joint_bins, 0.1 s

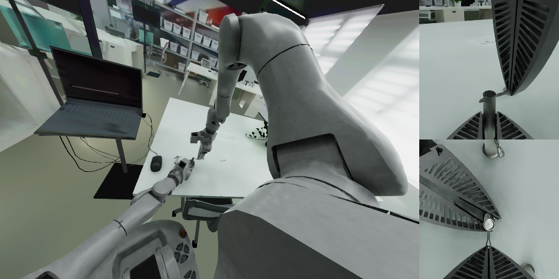R joints 72 -3 153 -105 103 18 23, 418 -402 66, 0 0 -100, 92 -40 0, 0. L joints 35 1 66 -74 -16 10 5, 431 -363 27, 50 -79 -36, -85 -53 0, 12. Base. Head -38 45. Camera 51 -15 659, 53 -59 -61, -53 -79 31

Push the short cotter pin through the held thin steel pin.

128 129 129 128 129 127 128 0 128 128 128 128 128 128 128 0 128 128 128 128 128
